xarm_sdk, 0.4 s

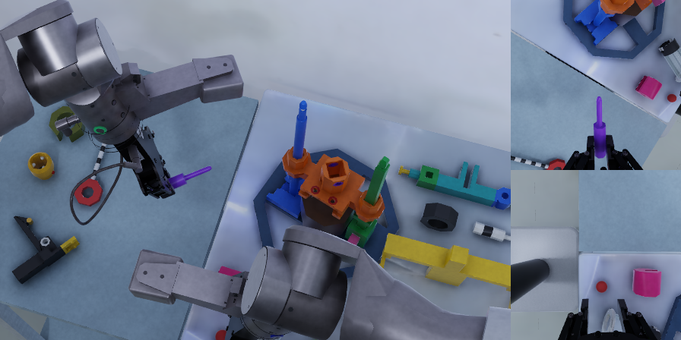R 305 62 60, -1 26 -97, 100 0 -1, 35. L 445 191 111, -3 -29 -96, -82 -54 19, 13. Camera 104 -29 1031, 39 12 -91, 29 -96 0
right.set_servo_cartesian([305.4, 62.1, 60.2, -179.7, -15.2, 90.2])
right.set_gripper_position(427)
left.set_servo_cartesian([445.0, 191.1, 110.8, 168.8, -12.6, -54.0])
left.set_gripper_position(161)

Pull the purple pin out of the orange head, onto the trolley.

right.set_servo_cartesian([306.1, 64.0, 60.6, -179.7, -15.3, 90.2])
right.set_gripper_position(440)
left.set_servo_cartesian([434.4, 205.4, 46.1, 178.5, -1.3, -76.7])
left.set_gripper_position(0)
